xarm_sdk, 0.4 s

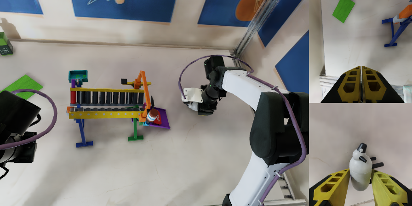R 408 -308 26, 18 -3 -98, 98 -12 18, 42. L 202 258 176, 38 18 -91, 0 -98 -19, 0. Camera -1 -2 699, 53 -14 -84, -8 -99 12
right.set_servo_cartesian([407.7, -308.1, 25.7, 169.4, 0.4, 83.0])
right.set_gripper_position(383)
left.set_servo_cartesian([202.4, 257.9, 176.0, -167.9, -22.1, -4.7])
left.set_gripper_position(0)

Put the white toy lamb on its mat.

right.set_servo_cartesian([386.4, -297.5, 47.8, 170.3, 0.6, 87.7])
right.set_gripper_position(343)
left.set_servo_cartesian([202.3, 257.7, 175.9, -168.0, -22.1, -4.7])
